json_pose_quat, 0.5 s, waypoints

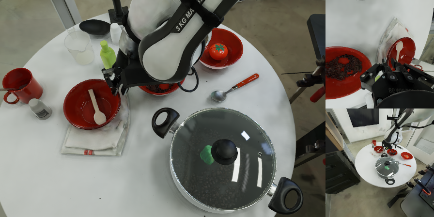R 741 -52 73, 38 19 -91, 81 40 42, 24. Camera 580 302 667, 5 -46 -89, -100 -7 -2
{"arm": {"position": [0.741, -0.052, 0.073], "rotation": [0.112, 0.513, 0.830, 0.186], "gripper": 0.024}}

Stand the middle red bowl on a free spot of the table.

{"arm": {"position": [0.740, -0.054, 0.071], "rotation": [0.111, 0.514, 0.830, 0.185]}}
